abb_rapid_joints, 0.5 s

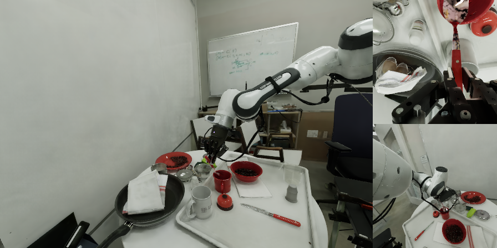R joints -60 58 59 -106 -29 142 -68, 668 4 185, 16 47 -87, -96 28 -3, 15. Camera 396 562 527, 55 -80 -25, -83 -55 -7
MoveAbsJ [-60.2,58.2,59.0,-105.9,-29.1,141.7,-68.5], vmax, fine, tool0;
g_MoveTo 15.2;

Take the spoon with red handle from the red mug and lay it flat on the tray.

MoveAbsJ [-62.7,52.7,63.3,-107.9,-25.4,136.8,-67.6], vmax, fine, tool0;
g_MoveTo 0.2;
